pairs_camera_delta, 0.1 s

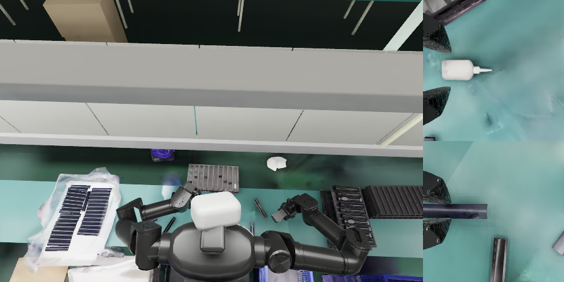R 431 453 1361, -1 52 85, -52 -73 44, 19. L -115 382 1386, -2 52 85, -53 72 -45, 50. Camera 1436, 1 -52 -85

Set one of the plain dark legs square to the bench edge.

R: position x=+4 y=-4 z=+1 rotation rx=+0.7 ry=-0.2 rz=-1.7 grip=-11 | L: position x=-1 y=+0 z=+0 rotation rx=+0.1 ry=-0.2 rz=-0.2
